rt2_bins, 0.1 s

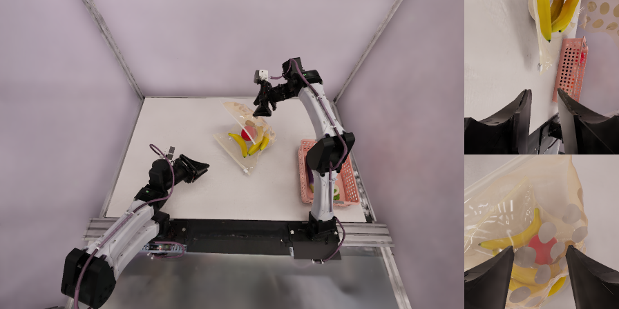R 447 -64 243, 10 86 -50, 100 -8 4, 55. L 232 147 125, 75 -54 -38, 18 -39 91, 27. Camera -122 16 838, 50 2 -87, 2 -100 -1

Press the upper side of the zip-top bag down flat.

0 121 135 115 125 128 141 92 123 113 122 125 124 126 178
